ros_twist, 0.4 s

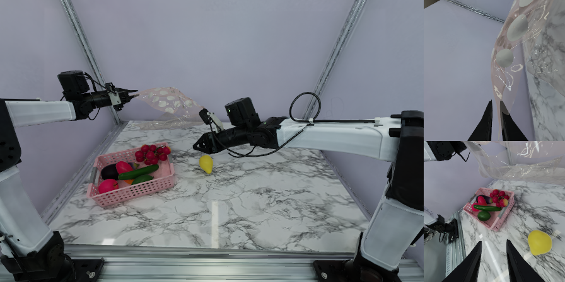R 314 39 208, 24 83 -50, 75 -48 -45, 36. L 524 306 300, 60 -80 -6, -28 -14 -95, 15. Camera -90 2 574, 76 -1 -65, 0 -100 2

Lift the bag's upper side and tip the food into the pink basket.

right_twist: {linear: {x: -0.006, y: 0.007, z: -0.002}, angular: {x: -0.20, y: -0.23, z: 0.02}}
right_gripper: {position: 0.042}
left_twist: {linear: {x: 0.080, y: -0.043, z: -0.060}, angular: {x: 0.21, y: -0.33, z: -0.08}}
left_gripper: {position: 0.000}
